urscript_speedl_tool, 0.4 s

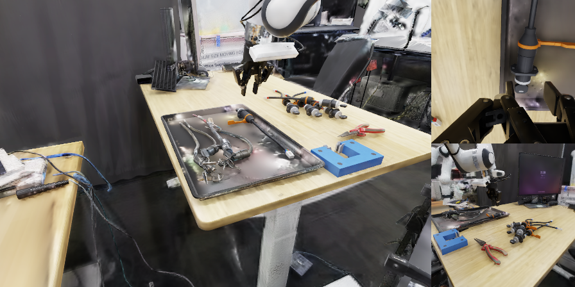R 107 238 793, -8 97 22, -93 1 -36, 40. Camera 346, -1 48 88, 100 3 0

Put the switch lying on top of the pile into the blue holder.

speedl(in_tool([0.022, -0.115, -0.008, -0.04, 0.08, -0.18]), a=5)
rq_move(140)
